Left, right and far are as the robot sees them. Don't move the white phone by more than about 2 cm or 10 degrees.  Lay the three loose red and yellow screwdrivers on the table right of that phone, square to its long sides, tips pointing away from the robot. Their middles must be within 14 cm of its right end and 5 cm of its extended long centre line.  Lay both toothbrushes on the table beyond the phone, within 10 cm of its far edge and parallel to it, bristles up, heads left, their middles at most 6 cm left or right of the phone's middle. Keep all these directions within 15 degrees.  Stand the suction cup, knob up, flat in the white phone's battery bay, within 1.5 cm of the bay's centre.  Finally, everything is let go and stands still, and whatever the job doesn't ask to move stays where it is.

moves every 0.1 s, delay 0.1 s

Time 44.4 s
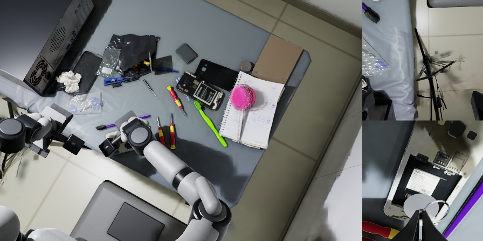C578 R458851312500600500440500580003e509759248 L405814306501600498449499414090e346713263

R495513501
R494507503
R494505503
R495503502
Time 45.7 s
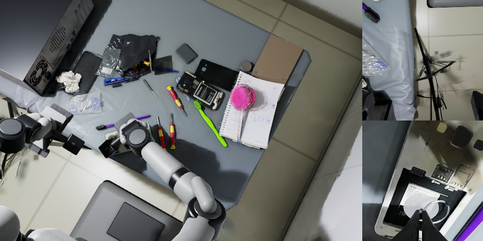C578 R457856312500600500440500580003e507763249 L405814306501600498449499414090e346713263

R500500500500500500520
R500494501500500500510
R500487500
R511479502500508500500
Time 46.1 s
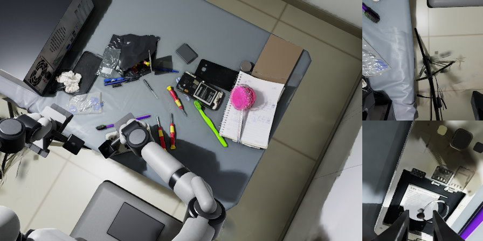C578 R456856312500600501439499579022e507762248 L405814306501600498449499414090e346713263

R525474505499516499500
R543482509499525498500
R550491510499532499500
R549498506498535500505
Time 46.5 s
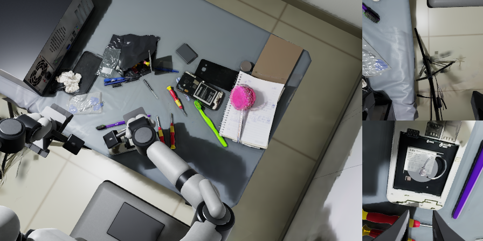C578 R469847316501600502467498594022e512759246 L405814306501600498449499414090e346713263

R545501505498535500505
R539502504498534501505
R539501506499535501500
R542502507499536501500
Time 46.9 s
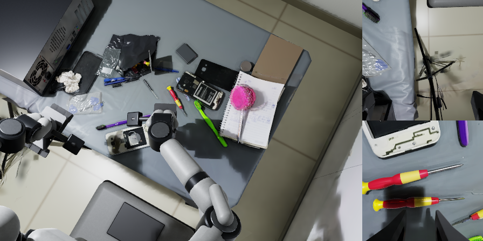C578 R484847319501600501510499599027e514761243 L405814306501600498449499414090e346713263

R540503506499535501500
R539503506499535501505
R536503508500534501505
R535506509500530501500
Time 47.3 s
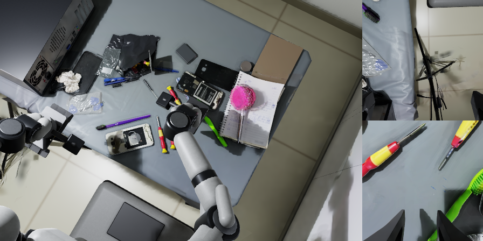C578 R503847322502600501558498581031e513764244 L405814306501600498449499414090e346713263

R533510507499526502500
R520517504499518502500
R508522503500511501500
R497515501500505501500
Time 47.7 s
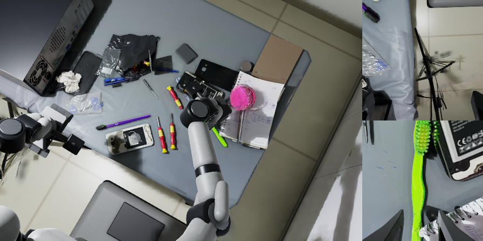C578 R517853325501600500583499556032e509768248 L405814306501600498449499414090e346713263

R494505501
R499499502
R499497503
R499497503
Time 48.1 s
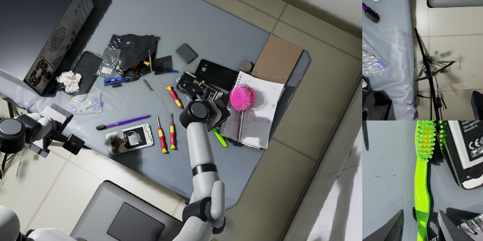C578 R515856324500600499583500555032e507770249 L405814306501600498449499414090e346713263

R500498502
R501498502
hold
hold
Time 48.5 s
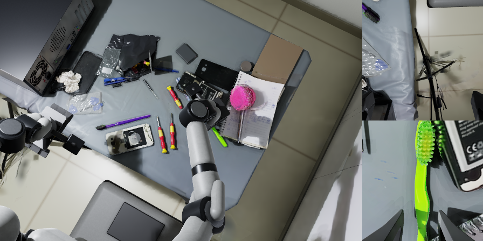C578 R515855325500600500583500555032e507770249 L405814306501600498449499414090e346713263

hold
hold
R501504499
R501508498
R501510498
